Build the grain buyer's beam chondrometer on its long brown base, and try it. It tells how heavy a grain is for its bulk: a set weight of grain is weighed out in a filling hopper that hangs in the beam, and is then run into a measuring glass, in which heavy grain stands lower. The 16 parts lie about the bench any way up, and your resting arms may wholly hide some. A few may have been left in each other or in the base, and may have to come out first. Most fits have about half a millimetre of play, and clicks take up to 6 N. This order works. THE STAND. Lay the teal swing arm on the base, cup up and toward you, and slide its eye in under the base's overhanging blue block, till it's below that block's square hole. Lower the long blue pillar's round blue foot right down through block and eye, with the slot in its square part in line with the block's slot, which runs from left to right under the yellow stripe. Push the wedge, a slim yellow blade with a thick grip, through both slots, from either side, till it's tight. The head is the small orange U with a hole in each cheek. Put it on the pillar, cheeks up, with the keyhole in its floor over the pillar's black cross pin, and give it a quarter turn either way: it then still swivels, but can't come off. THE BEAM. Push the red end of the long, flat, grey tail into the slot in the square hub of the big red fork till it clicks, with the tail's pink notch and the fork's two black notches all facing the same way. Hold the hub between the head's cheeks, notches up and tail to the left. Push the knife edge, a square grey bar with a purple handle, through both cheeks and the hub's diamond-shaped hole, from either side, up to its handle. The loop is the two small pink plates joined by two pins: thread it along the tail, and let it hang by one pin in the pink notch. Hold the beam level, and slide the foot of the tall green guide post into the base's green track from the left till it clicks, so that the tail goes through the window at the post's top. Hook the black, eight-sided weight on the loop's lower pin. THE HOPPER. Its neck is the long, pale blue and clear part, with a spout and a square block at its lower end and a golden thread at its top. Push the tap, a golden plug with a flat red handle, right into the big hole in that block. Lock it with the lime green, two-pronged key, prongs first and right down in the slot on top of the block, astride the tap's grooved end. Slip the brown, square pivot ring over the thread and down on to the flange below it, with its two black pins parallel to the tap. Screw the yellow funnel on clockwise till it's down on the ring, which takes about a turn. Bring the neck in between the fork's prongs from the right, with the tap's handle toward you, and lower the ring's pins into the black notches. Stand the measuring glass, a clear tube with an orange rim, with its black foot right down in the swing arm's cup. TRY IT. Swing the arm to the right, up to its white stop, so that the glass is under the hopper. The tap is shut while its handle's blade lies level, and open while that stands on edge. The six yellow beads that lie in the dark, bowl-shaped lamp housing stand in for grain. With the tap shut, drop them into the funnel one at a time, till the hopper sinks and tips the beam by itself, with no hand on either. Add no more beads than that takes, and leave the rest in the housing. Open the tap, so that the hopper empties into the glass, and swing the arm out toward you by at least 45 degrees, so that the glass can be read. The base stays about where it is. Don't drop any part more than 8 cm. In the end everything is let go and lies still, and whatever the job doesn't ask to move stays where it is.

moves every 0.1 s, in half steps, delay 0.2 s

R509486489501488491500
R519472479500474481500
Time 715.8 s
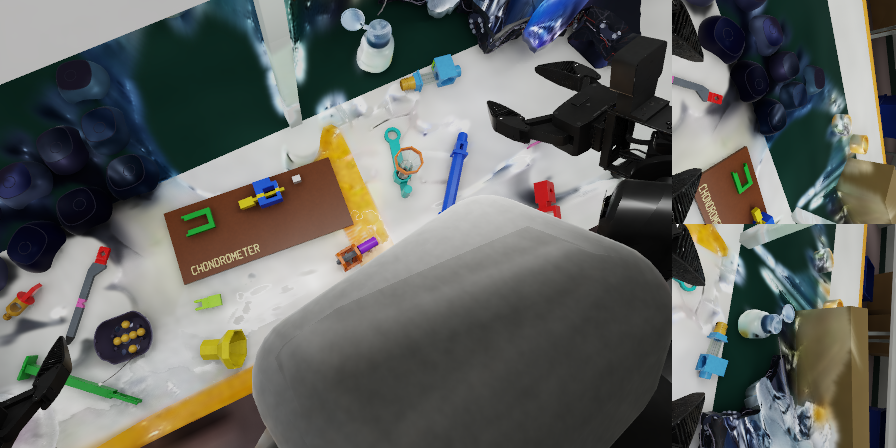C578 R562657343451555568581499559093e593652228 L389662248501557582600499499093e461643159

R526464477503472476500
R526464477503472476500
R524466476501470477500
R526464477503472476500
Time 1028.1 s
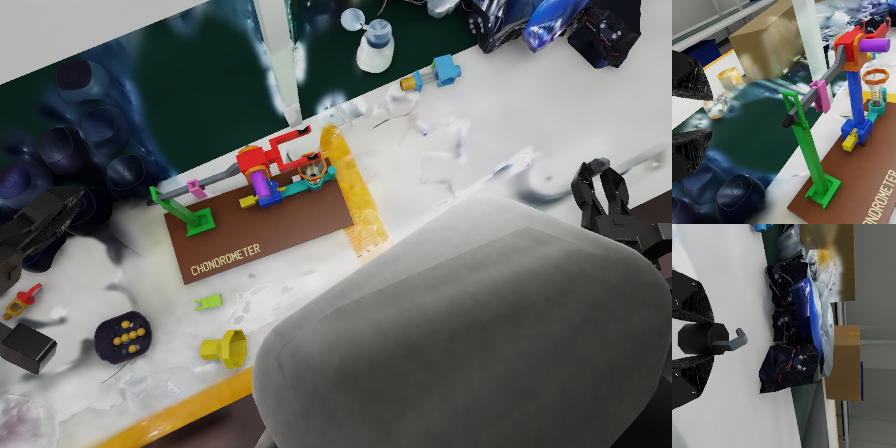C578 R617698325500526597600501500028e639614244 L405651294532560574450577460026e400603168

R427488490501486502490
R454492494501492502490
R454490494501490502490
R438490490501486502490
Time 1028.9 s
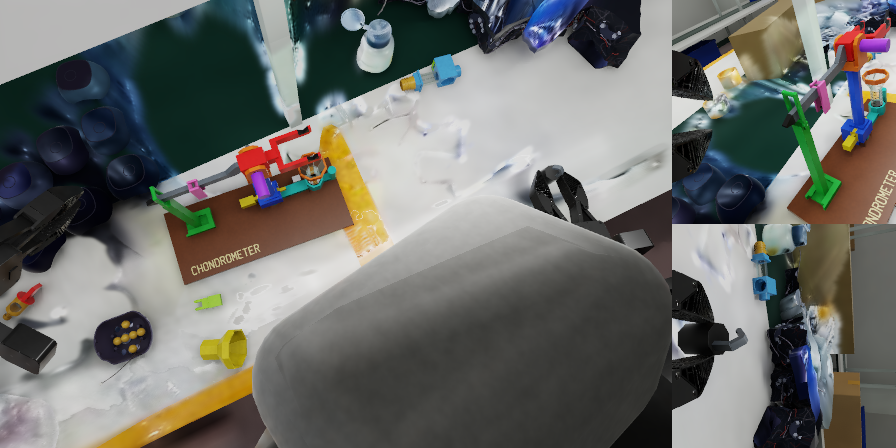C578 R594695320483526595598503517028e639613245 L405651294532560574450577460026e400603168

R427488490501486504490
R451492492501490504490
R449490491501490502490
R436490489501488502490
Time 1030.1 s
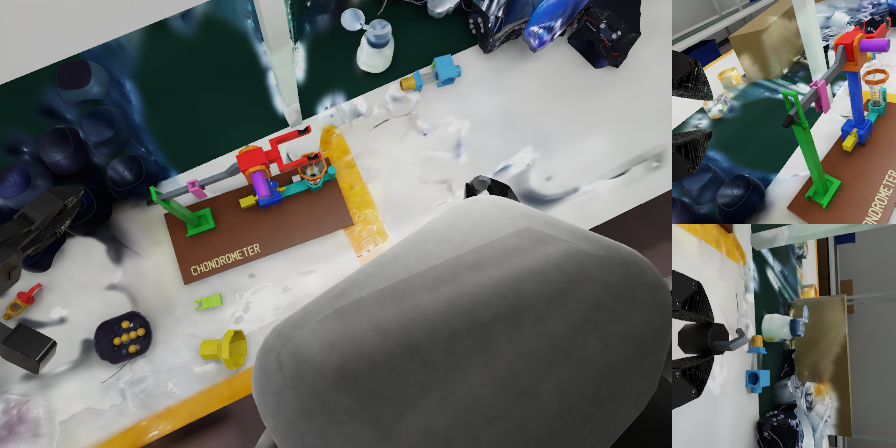C578 R558691314459525588591504542028e638617247 L405651294532560574450577460026e400603168

R422484487501484504490
R449486493501490504490
R449488493501490504490
R436490489501488502490
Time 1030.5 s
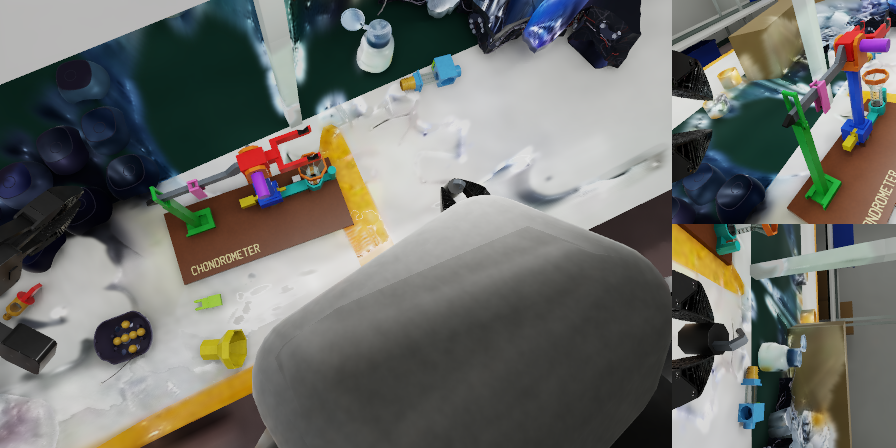C578 R547690312451524583587505550028e636619247 L405651294532560574450577460026e400603168

R422482487501486504490
R447486492501490504490
R449486493501490504490
R436488489503486501490
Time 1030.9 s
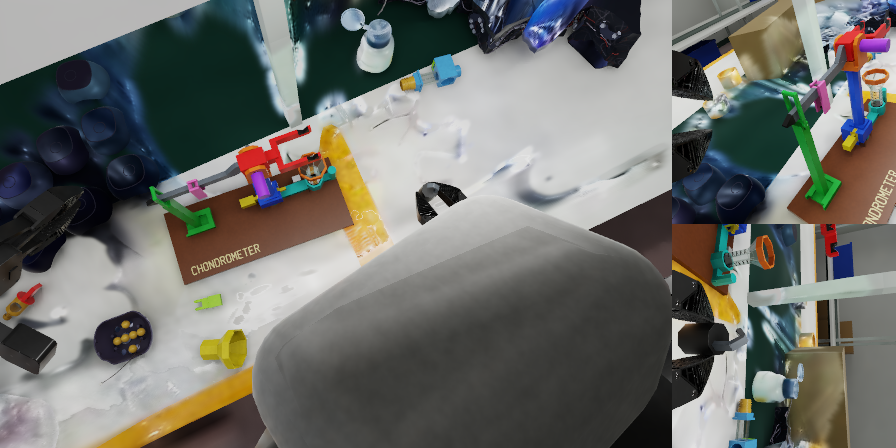C578 R535689309444524579582505557028e635622247 L405651294532560574450577460026e400603168

R425482488504484505490
R449486493501490504490e488516514
R449488493501492502490e487516517
R436488489501488502490
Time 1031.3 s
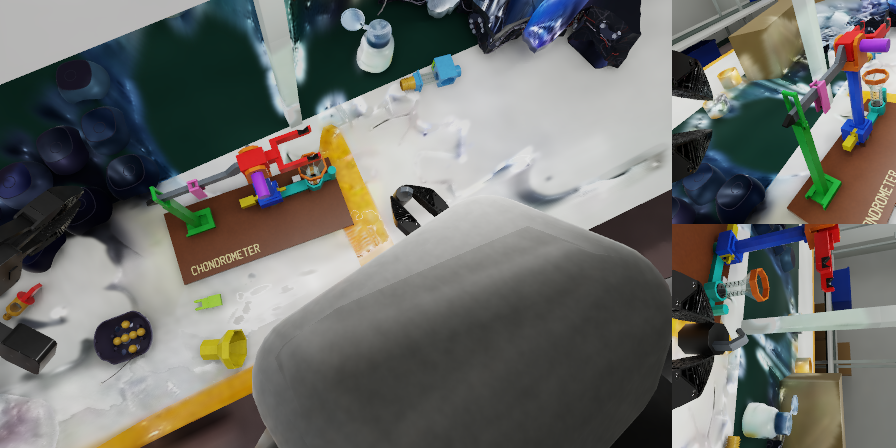C578 R523687307436523574576505564028e632625248 L405651294532560574450577460026e400603168

R422482487502484506490
R448484494501490504490
R449486493501490504490
R435486487501486504490
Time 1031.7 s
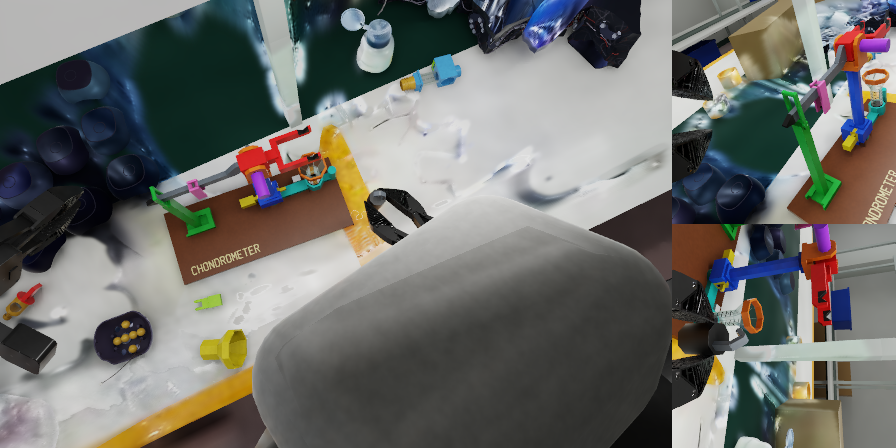C578 R511686305430523568571506571028e629629250 L405651294532560574450577460026e400603168

R427484488501486504490
R449484493501492504490
R448484494501490504490
R435486487501486502490
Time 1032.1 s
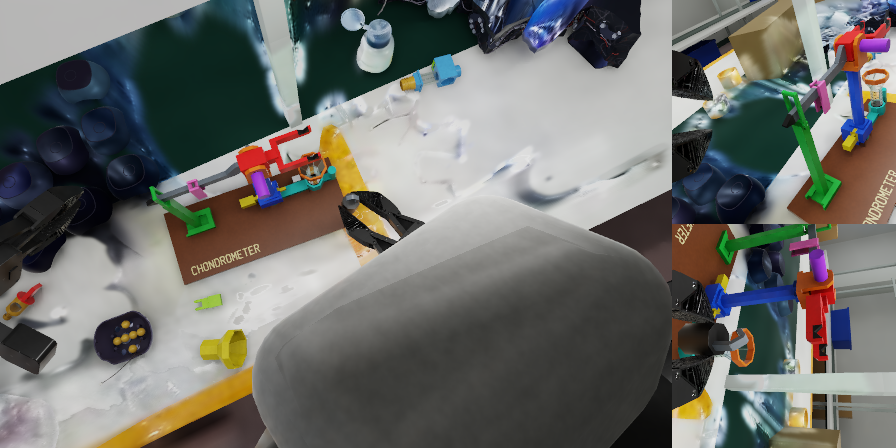C578 R500685303425522562564507576028e624634251 L405651294532560574450577460026e400603168

R425480488501486504490
R449484493501490504490
R449486493501490504490
R438490488501488502490
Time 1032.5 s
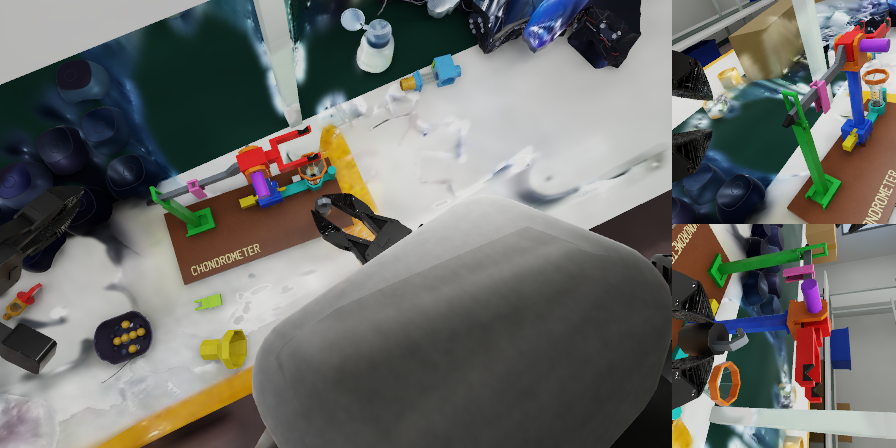C578 R488683300419521555557507582028e619638253 L405651294532560574450577460026e400603168

R424482486501486504490e460524525
R449486493501490502490e472514524
R448490496501490502490
R435492493501488502490
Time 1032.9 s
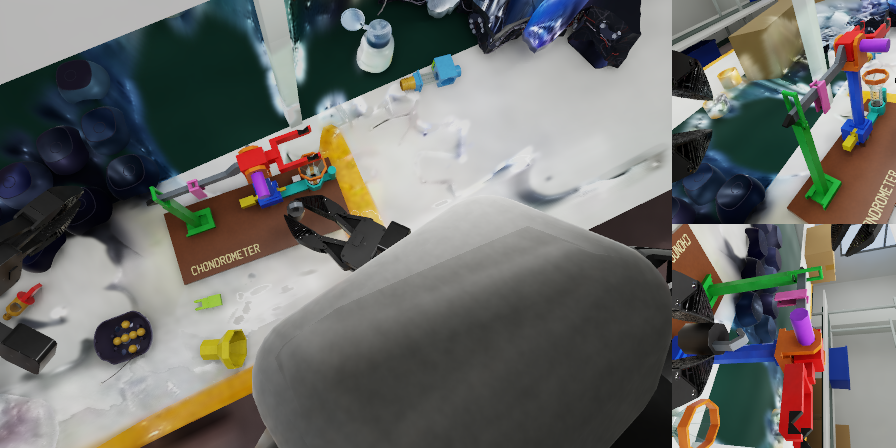C578 R476682298415520548550507586028e613643256 L405651294532560574450577460026e400603168

R424490493501486504490
R453492498501492504490
R456502506
R440514511501496502490
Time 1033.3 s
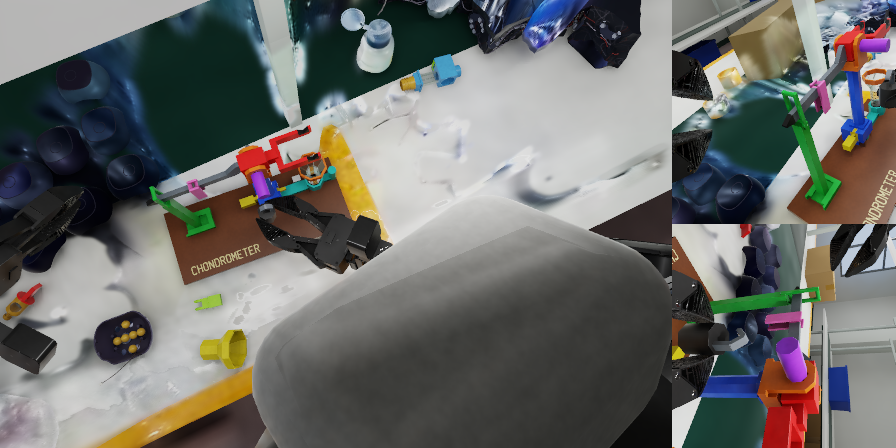C578 R464681297411520541543507590028e605647259 L405651294532560574450577460026e400603168

R430512510501492502490
R441516519
R452516520
R459516515
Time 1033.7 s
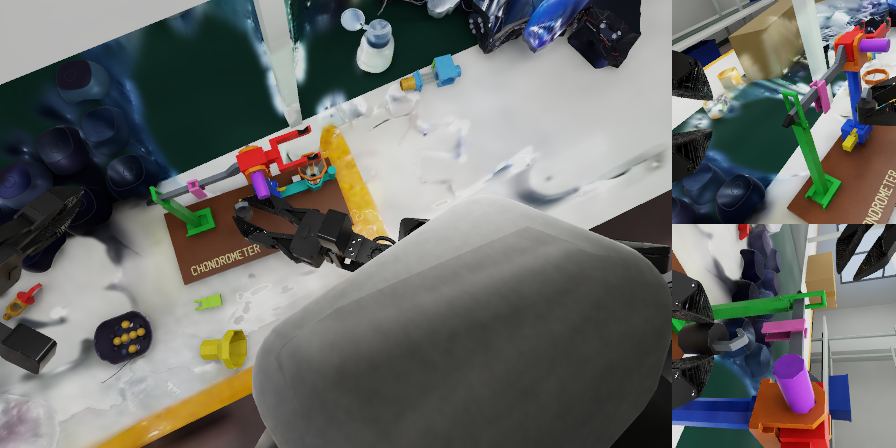C578 R454684298410519538540507591028e596650260 L405651294532560574450577460026e400603168

R466510511
R473506509
R478504509
R483502505
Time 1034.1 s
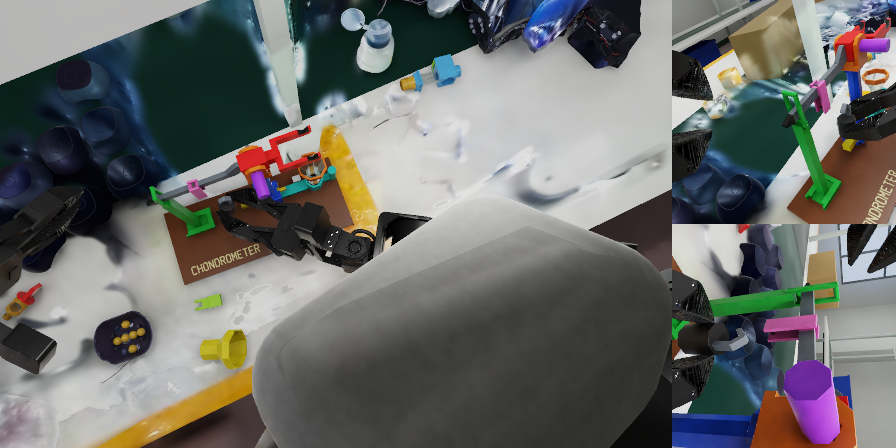C578 R445689302410520538540507591028e587652261 L405651294532560574450577460026e400603168

R482488510
R481476512e488496523
R485476511e492496521
R492484502
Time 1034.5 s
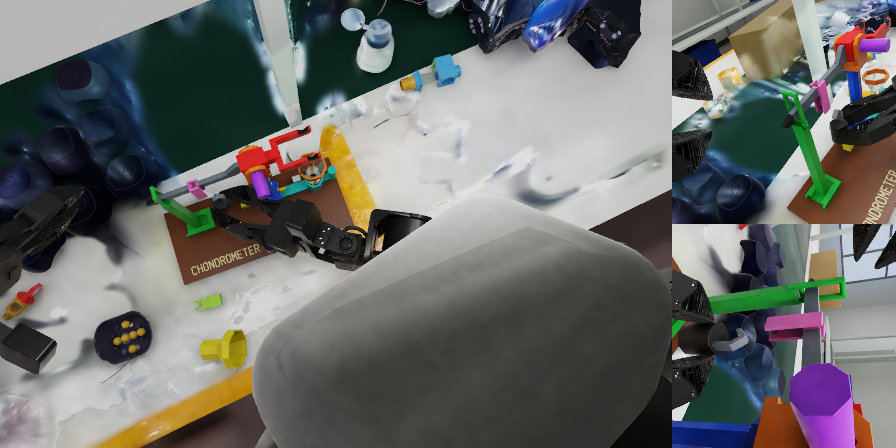C578 R442690303410520538540507591028e583653262 L405651294532560574450577460026e400603168

R499496498
R499496498
R498494501
R498494501
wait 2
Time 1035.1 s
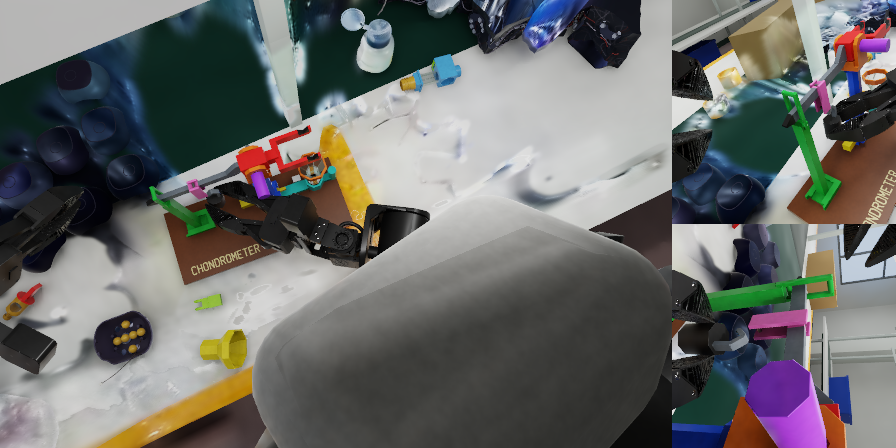C578 R441687304409519538540507592028e583652264 L405651294532560574450577460026e400603168

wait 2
R500494500501502502490
R499490503
R498494501
hold
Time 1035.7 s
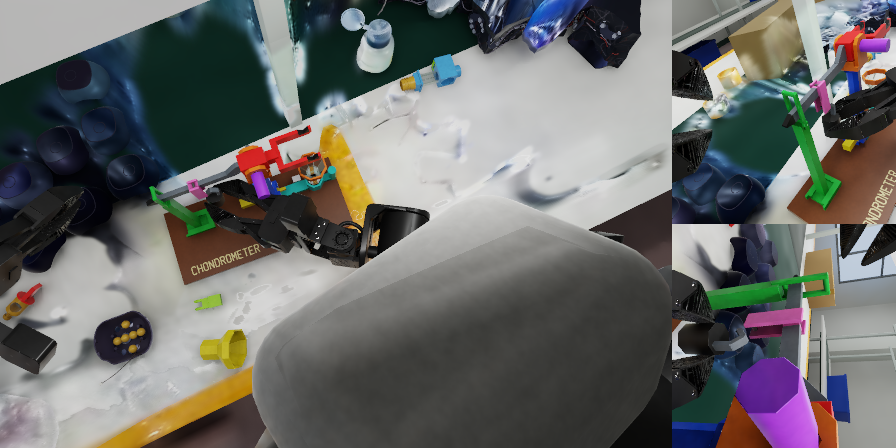C578 R441686305409518538540507591028e582652264 L405651294532560574450577460026e400603168

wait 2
R500496500
R500490500
R500488500
R501496502
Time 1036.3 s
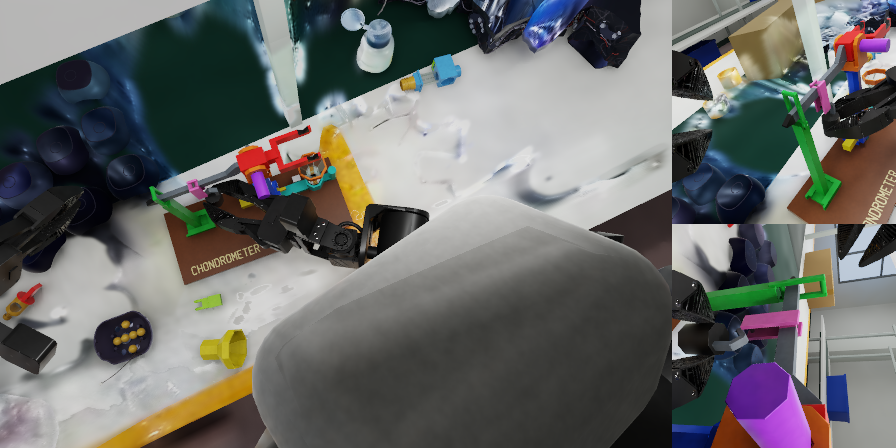C578 R441685304409518538540507591028e583652264 L405651294532560574450577460026e400603168

hold
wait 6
R501492502
R503484501497502499490
R498478501
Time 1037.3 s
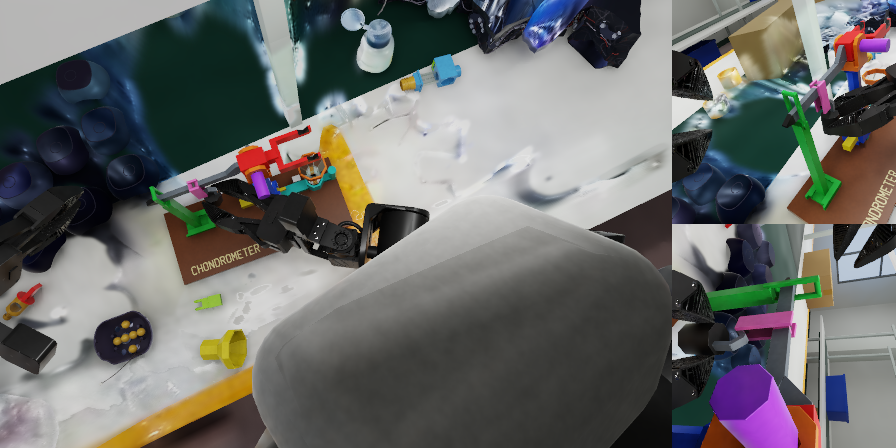C578 R441684304409518538540507591028e583652265 L405651294532560574450577460026e400603168

R492480496
R488490495
R483494493499498498490
R485498492
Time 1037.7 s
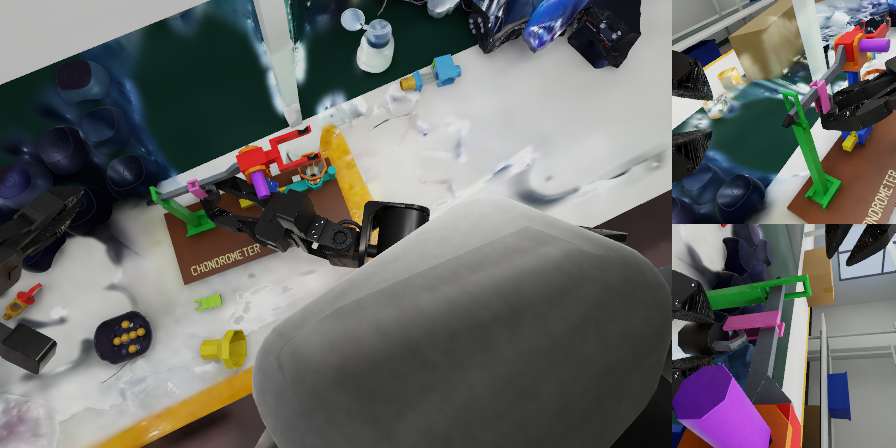C578 R440682305410519539541508591028e583652265 L405651294532560574450577460026e400603168

R490500495501500497490
R492506494503500495490
R496508493504498492490
R499508496504498492490
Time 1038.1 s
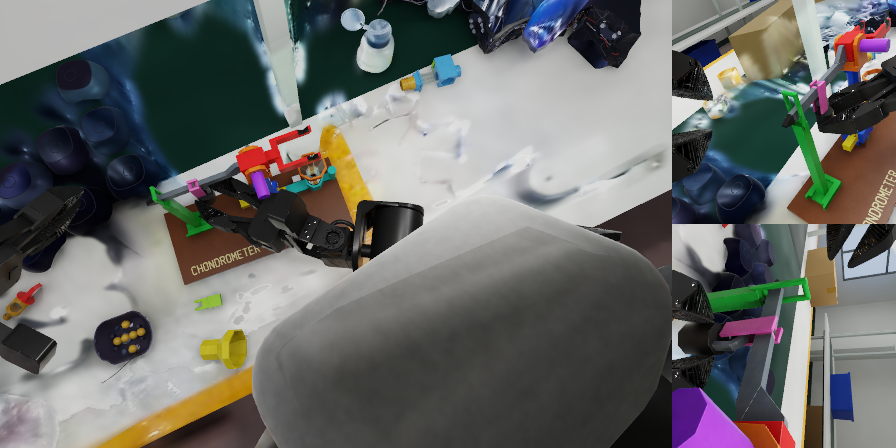C578 R438682304410521539541507591028e581652266 L405651294532560574450577460026e400603168

R499506498504500494490
hold
R499500496e502496512
R499498496e502496512
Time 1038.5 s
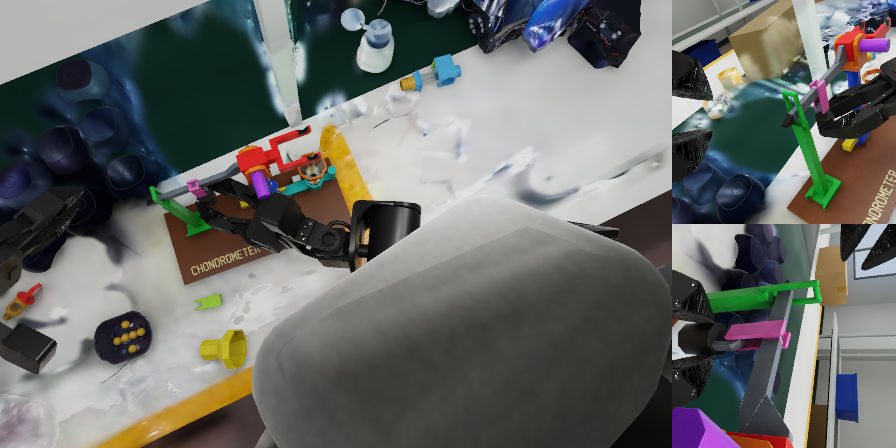C578 R438684304411525540541503591028e581652267 L405651294532560574450577460026e400603168

hold
hold
hold
hold
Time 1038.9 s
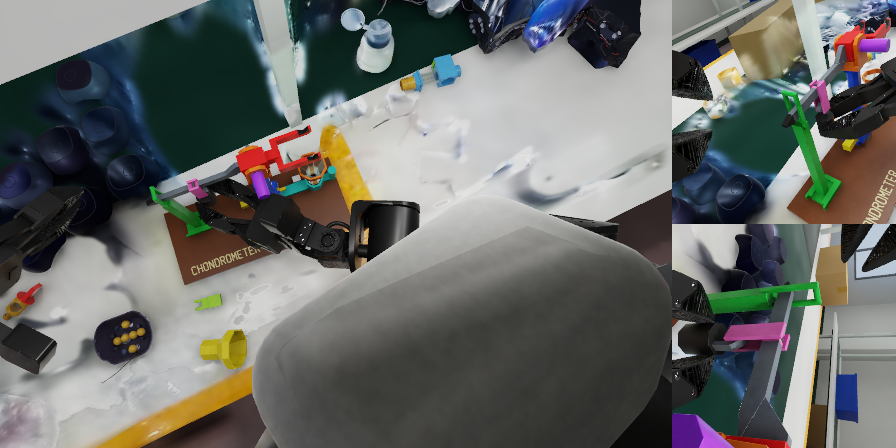C578 R438684304412525540541502591028e581651268 L405651294532560574450577460026e400603168

R499500498500500500514
R499500498500500500510
R499500498500500500508
hold
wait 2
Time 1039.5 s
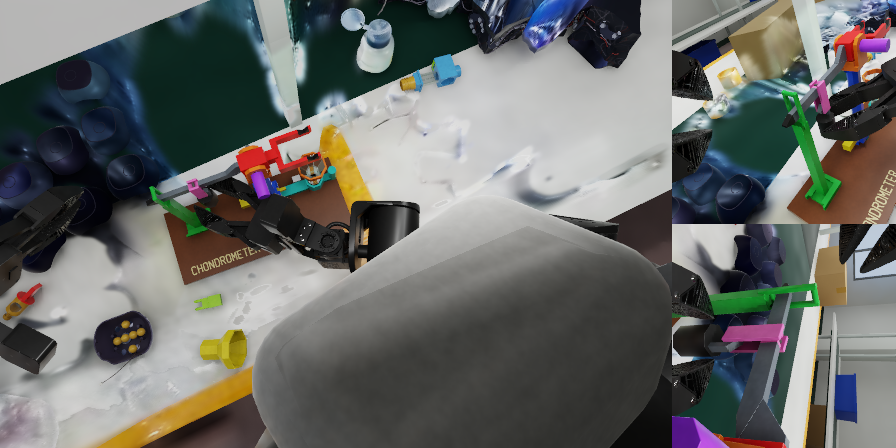C578 R438683304411524539541502591037e581651268 L405651294532560574450577460026e400603168

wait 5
R528492489500500500516
R553486477500500500516
R542492480498500501512
R541492478499498496505
